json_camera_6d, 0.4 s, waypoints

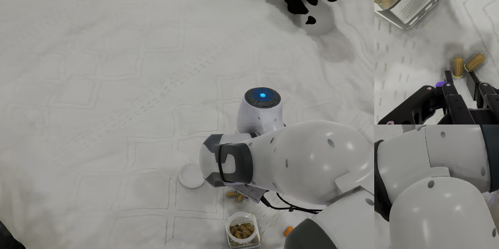R 141 163 1130, 0 63 77, -82 -45 36, 24. Camera 1011, 0 -61 -79
{"arm": {"position": [0.141, 0.163, 1.130], "rotation": [-0.572, 0.633, -0.521, -0.820, -0.446, 0.359], "gripper": 0.024}}

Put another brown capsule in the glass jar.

{"arm": {"position": [0.138, 0.170, 1.119], "rotation": [-0.581, 0.644, -0.498, -0.814, -0.457, 0.359], "gripper": 0.025}}
